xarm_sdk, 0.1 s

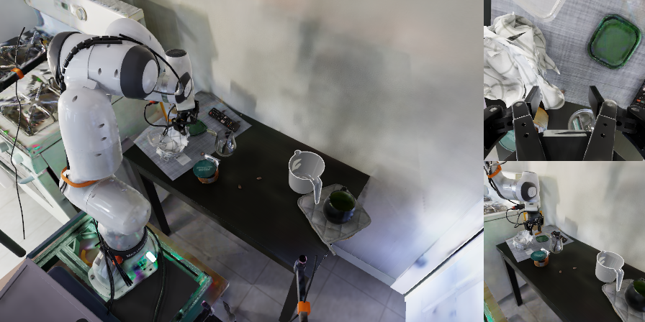R 470 192 122, 0 0 -100, 99 11 0, 62. Camera -161 -544 1080, 51 38 -78, 60 -80 0
arm.set_servo_cartesian([469.6, 191.8, 122.3, 179.9, -0.2, 96.1])
arm.set_gripper_position(621)

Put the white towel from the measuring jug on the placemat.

arm.set_servo_cartesian([467.7, 191.9, 124.3, 179.9, 0.1, 96.2])
arm.set_gripper_position(620)
